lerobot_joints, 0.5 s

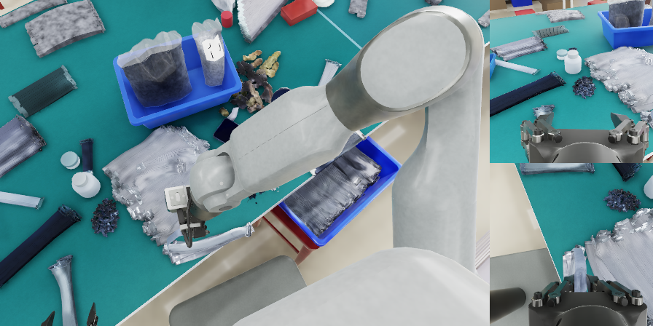R joints 67 77 -112 117 112 -24 -4, 352 42 196, 6 31 -95, 99 -16 1, 20. L joints 116 -70 -71 -135 -24 34 31, 298 336 180, 78 -21 -58, -24 -97 2, 89. Camera 116 1 1051, 36 -17 -92, -42 -91 0
{"right_j1.pos": 67.5, "right_j2.pos": 76.7, "right_j3.pos": -111.8, "right_j4.pos": 117.0, "right_j5.pos": 112.0, "right_j6.pos": -24.2, "right_j7.pos": -3.7, "right_grip.pos": 23, "left_j1.pos": 115.5, "left_j2.pos": -69.9, "left_j3.pos": -71.4, "left_j4.pos": -135.1, "left_j5.pos": -23.7, "left_j6.pos": 33.9, "left_j7.pos": 31.0, "left_grip.pos": 100}

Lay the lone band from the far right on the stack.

{"right_j1.pos": 61.5, "right_j2.pos": 70.2, "right_j3.pos": -122.9, "right_j4.pos": 120.9, "right_j5.pos": 100.1, "right_j6.pos": -16.2, "right_j7.pos": -0.5, "right_grip.pos": 0, "left_j1.pos": 115.5, "left_j2.pos": -69.9, "left_j3.pos": -71.4, "left_j4.pos": -135.1, "left_j5.pos": -23.7, "left_j6.pos": 33.9, "left_j7.pos": 31.0, "left_grip.pos": 100}
